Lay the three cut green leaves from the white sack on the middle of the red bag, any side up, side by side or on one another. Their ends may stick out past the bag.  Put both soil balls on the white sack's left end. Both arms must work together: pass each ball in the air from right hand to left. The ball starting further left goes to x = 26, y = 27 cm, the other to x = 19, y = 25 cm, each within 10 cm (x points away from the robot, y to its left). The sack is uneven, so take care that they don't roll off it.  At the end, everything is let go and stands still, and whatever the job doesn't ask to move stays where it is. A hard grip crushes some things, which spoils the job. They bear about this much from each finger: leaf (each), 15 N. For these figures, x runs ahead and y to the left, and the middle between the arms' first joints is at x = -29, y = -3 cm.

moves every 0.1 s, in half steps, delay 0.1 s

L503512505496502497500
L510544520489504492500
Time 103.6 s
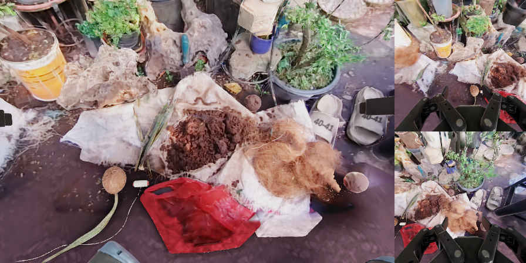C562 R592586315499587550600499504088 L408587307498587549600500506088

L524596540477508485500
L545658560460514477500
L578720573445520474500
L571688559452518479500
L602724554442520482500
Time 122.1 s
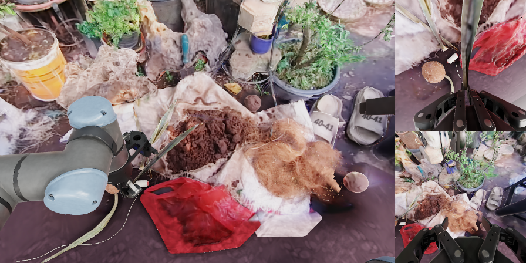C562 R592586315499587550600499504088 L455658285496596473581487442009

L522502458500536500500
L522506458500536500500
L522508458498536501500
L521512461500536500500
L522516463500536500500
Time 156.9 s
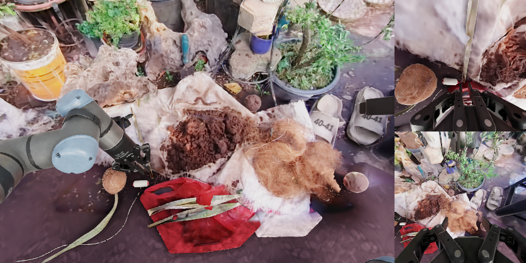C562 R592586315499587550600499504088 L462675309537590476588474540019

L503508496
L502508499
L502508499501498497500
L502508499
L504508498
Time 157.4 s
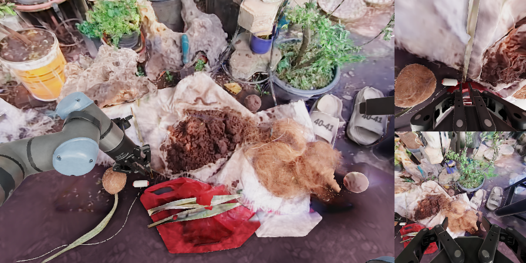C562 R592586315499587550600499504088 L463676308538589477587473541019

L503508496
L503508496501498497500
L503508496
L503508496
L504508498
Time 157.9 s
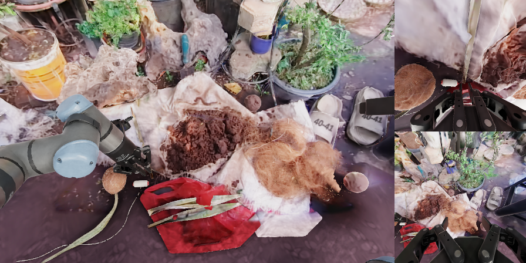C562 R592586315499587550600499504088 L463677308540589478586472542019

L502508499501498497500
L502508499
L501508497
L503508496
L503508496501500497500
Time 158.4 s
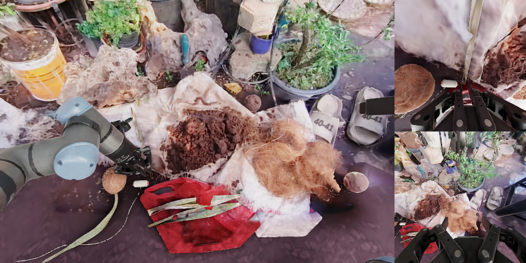C562 R592586315499587550600499504088 L463678308541589479586471542019

L503508496
L504508498500498496500
L504508498
L504508498
L503508496
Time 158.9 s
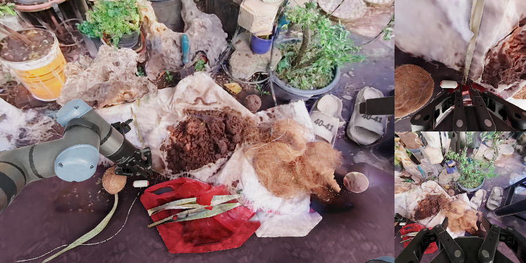C562 R592586315499587550600499504088 L464679308542588479585470543019

L503508496
L501508497501498497500
L502508499
L504508498
L504508498
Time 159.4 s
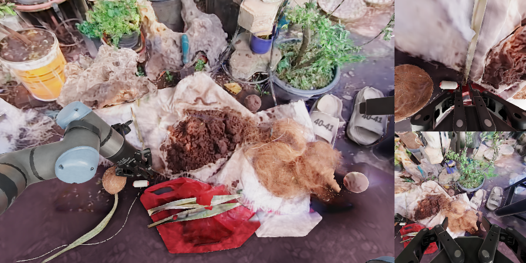C562 R592586315499587550600499504088 L464680307543588479584469543019

L504508498
L504508498
L504508498
L504508498
L505508497
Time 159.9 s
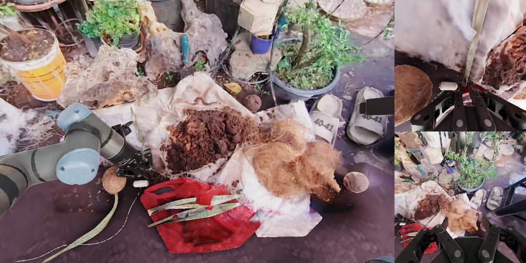C562 R592586315499587550600499504088 L464682307544588480584468543019

L505508497
L505508497
L505508497
L505508497
L505508497
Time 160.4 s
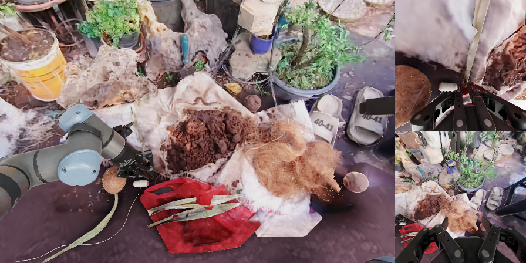C562 R592586315499587550600499504088 L465683307544588480584468543019

L505508497
L505506496
L503506496
L503504496
L504504498
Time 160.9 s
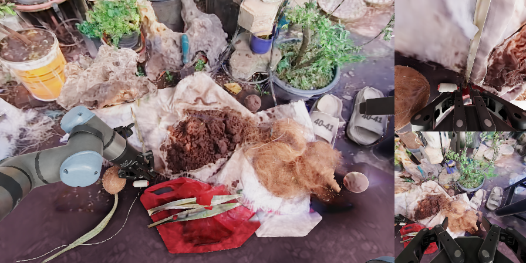C562 R592586315499587550600499504088 L465684307544588480584468543019

L504504498
L504504498
L502504499
hold
hold
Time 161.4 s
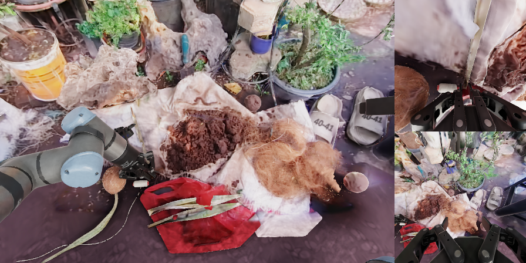C562 R592586315499587550600499504088 L466684306544588480584468544019

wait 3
L500498500504510498500
L500500500509518496500
L500500500511522495500
L501500502513524496500
L499498503510520497500
L499498503507514496500
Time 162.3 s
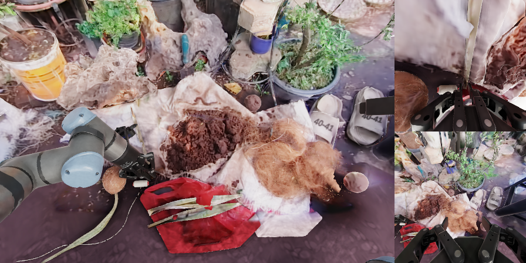C562 R592586315499587550600499504088 L466684306544588480587465535019

L500500500504508498500
hold
hold
hold
hold
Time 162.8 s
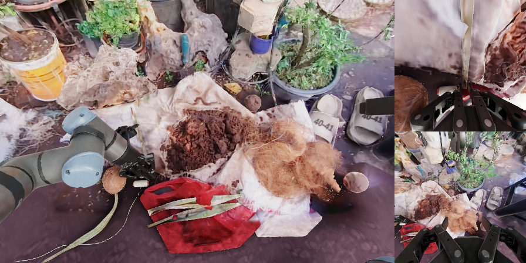C562 R592586315499587550600499504088 L466684306544588480588463531019

L498498501500500500492
L498498501500500500492
L498498501500500500492
hold
hold
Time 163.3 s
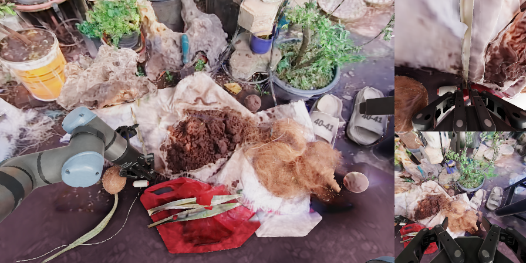C562 R592586315499587550600499504088 L466684306544588479588463530013

hold
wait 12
L500500500500500500506
L500500500500500500506
L500500500500500500506
L500500500500500500506
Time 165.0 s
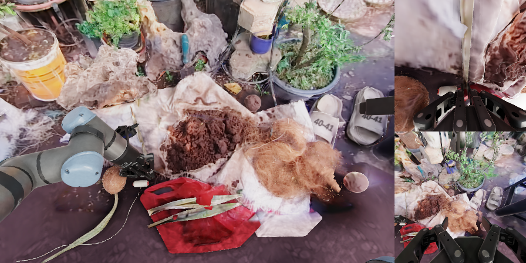C562 R592586315499587550600499504088 L466684306544588480588463530013

hold
hold
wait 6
L500500500500500500493
L500500500500500500493
L500500500500500500493
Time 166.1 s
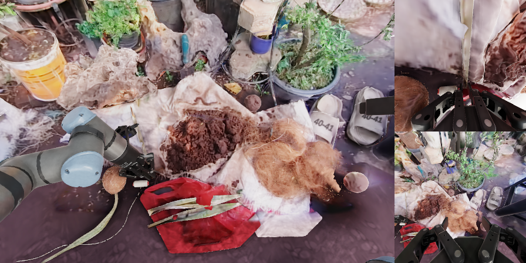C562 R592586315499587550600499504088 L466684306544588480588463530017

hold
hold
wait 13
L503482492
L506462486
L514432464
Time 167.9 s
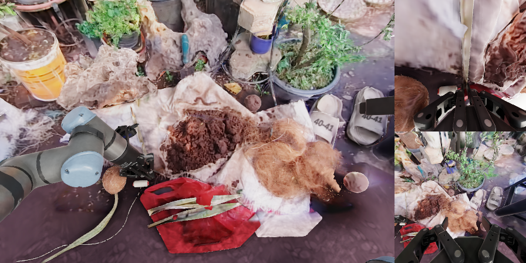C562 R592586315499587550600499504088 L466684306544588480588463530010

L520408446
L523402438
L526404434
L519430448
L514454464
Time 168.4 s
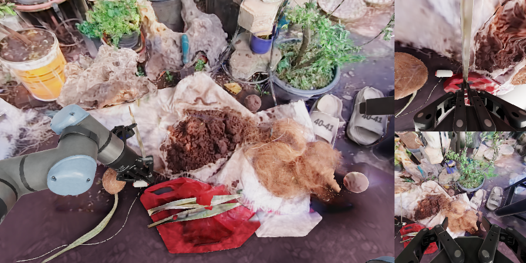C562 R592586315499587550600499504088 L468671299544588480588463530010

L508474480
L505488488
L504494494
L501498497
hold
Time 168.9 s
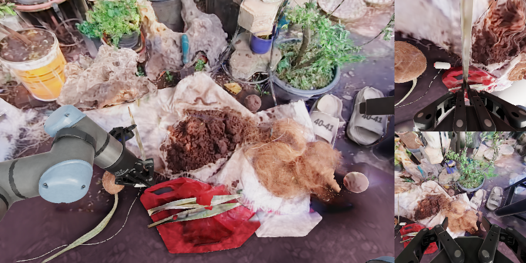C562 R592586315499587550600499504088 L470667296544588480588463530010

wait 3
L499498494500508500500
L500492487500518500500
L500486478500530500500
L499480471500540500500
L498476465500546500500
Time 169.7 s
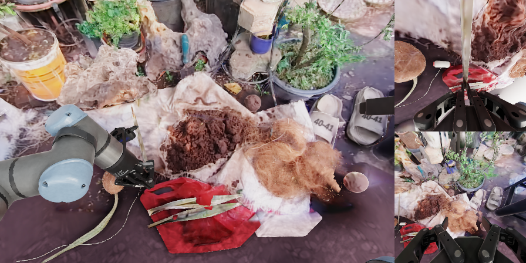C562 R592586315499587550600499504088 L470666294542588477590463525010

L499474462500550500500
L499472461500552500500
L500472460501554502500
L500472460501554502500
L499472458501554502500
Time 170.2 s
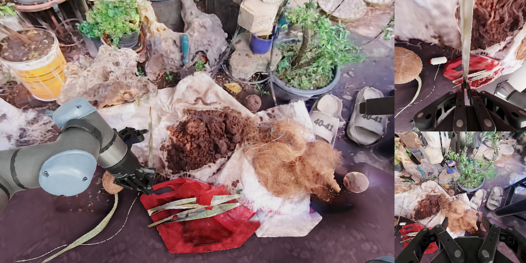C562 R592586315499587550600499504088 L470663288535587467593463502010

L498472459500556500500
L498474459500556500500
L499476456500558500500
L499480456502560499500
L498486454502560499500
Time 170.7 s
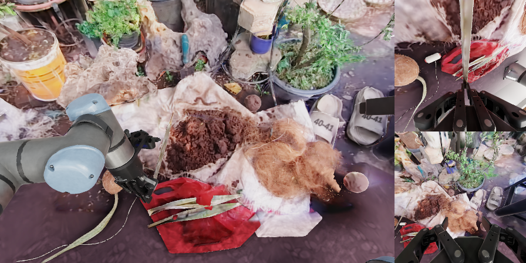C562 R592586315499587550600499504088 L470659282524587458590463475010

L498492454502562499500
L498498454500562500500
L498504454500562500500
L499510456500560500500
L499516456500558500500
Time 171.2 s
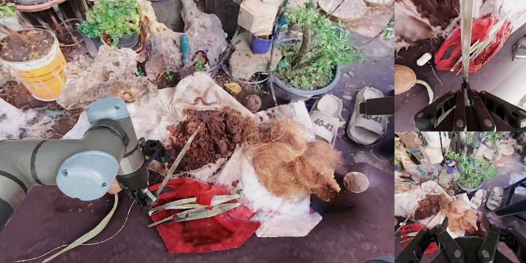C562 R592586315499587550600499504088 L469658275510588453577463448010

L499520456500556500500
L499522458500556500500
L499524461500554500500
L499524461500554500500
L499524461500554500500
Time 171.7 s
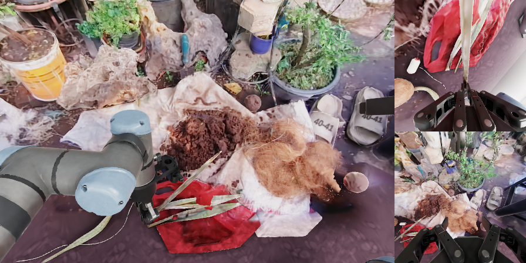C562 R592586315499587550600499504088 L469661269496588452559463428010

L499524461500554500500
L499528462500552500500
L498530465500548500500
L499534471500540500500
L498538477502532499500
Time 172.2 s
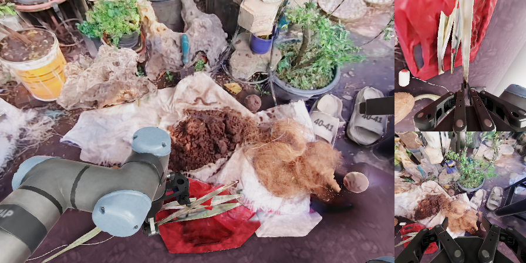C562 R592586315499587550600499504088 L469666263483587455537463415010

L499542485502522499500
L499544489500516500500
L499546494501510502500
L500548496
L499548498
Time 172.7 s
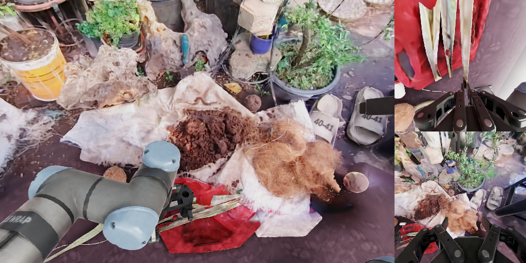C562 R592586315499587550600499504088 L469672260478588457527463411010

L499548498
L500544500
L500542500
L500538500
L500534500
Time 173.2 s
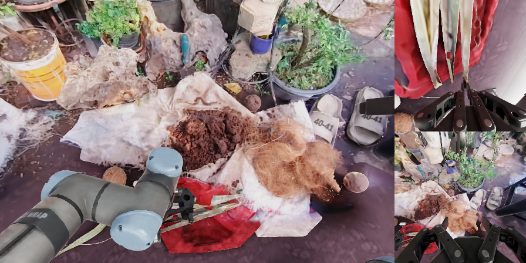C562 R592586315499587550600499504088 L469679260477588458526463411010

L500524500
L500516500
L497508499500500500510
L497504499500500500510
L498502501500500500510
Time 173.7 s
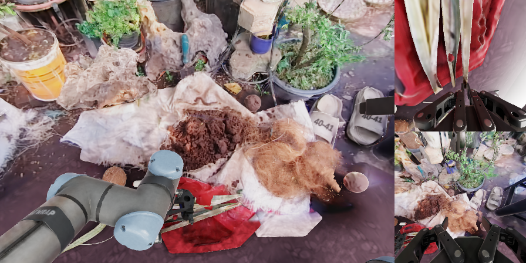C562 R592586315499587550600499504088 L469682260477588458526464411010

L498500501500500500510
hold
hold
hold
hold
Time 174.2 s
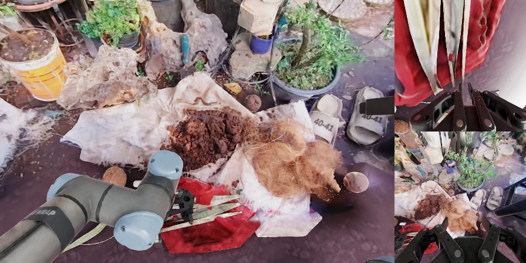C562 R592586315499587550600499504088 L469683260477588458526464411020

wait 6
L501476502
L502454504499498498500
L505432538497488490540
L508416572496478482540
L510410607495468476540
L513406632494460470540
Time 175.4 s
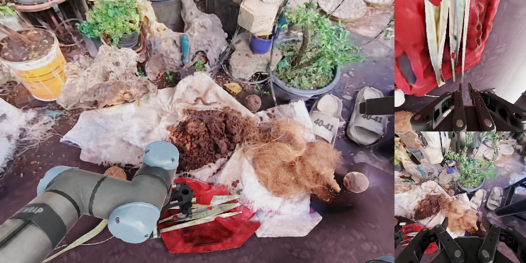C562 R592586315499587550600499504088 L469675264482588456528462412024

L513404645493456468540
L513404654492454466540
L512404657491454464531
L508428621493464472528
L508428621493464472523
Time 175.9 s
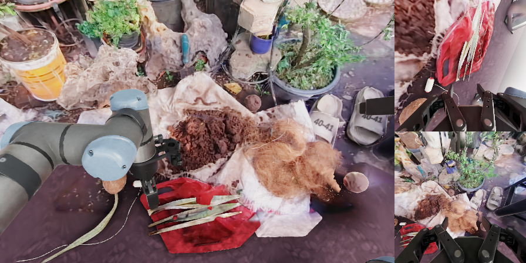C562 R592586315499587550600499504088 L472661285507587452540453421071

L510428624495464471512
L511420637494460470500
L512414648493456468500
L513408654492454466500
L513406658491452464500
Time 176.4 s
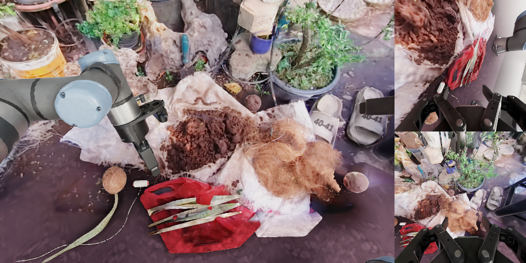C562 R592586315499587550600499504088 L473649305530583453547444431088

L512406661491452464500
L509428623493464472500
L509430623493464472500
L509430623493464472500
L508432616494466474500
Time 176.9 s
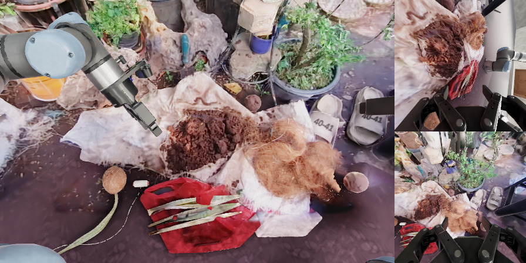C562 R592586315499587550600499504088 L475636326553574459550434444088

L509436609495468476500
L506454580496476482500
L503472552497484488500
L501486529497492495500
L500494513
